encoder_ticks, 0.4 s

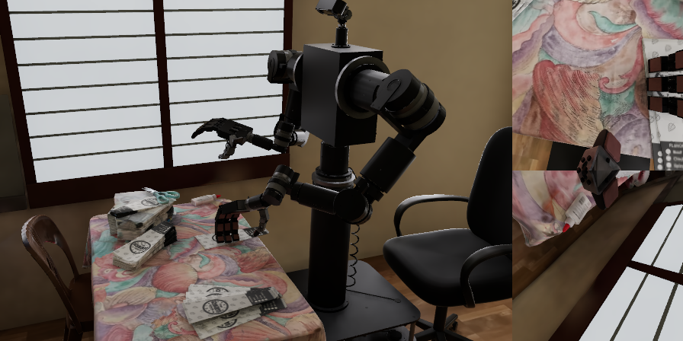R joints 95 -78 -132 -109 -90 86 63, 353 -473 239, 93 1 -38, 1 -100 0, 117, tips -37 84 167, 68 210 227, 65 238 202, 65 258 170. L joints 50 91 141 68 114 44 53, 380 28 47, -63 -38 -68, -78 36 52, 90, tips -29 -94 162, 6 -187 191, 0 -210 166, -1 -232 139. Camera 947 1677 957, -32 -88 -34, -94 34 0
3130,1157,541,812,1019,3030,2762,117,-37,84,167,68,210,227,65,238,202,65,258,170,2616,3085,3653,2826,3344,2544,2647,90,-29,-94,162,6,-187,191,0,-210,166,-1,-232,139

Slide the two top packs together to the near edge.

3130,1157,541,812,1019,3030,2762,117,-37,85,167,68,210,227,65,238,202,65,257,170,2602,3121,3663,2779,3342,2520,2658,90,-30,-94,162,5,-187,192,-1,-210,166,-2,-231,139
